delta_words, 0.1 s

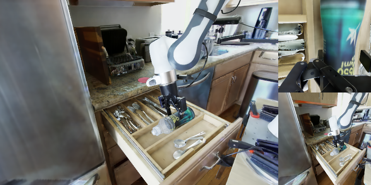R 149 397 513, 24 95 -20, 54 -30 -79, 67. Camera 340, -2 46 89, 100 4 0

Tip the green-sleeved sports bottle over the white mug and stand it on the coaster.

R right 4 down 17 near 2 tipaway 0 open 1
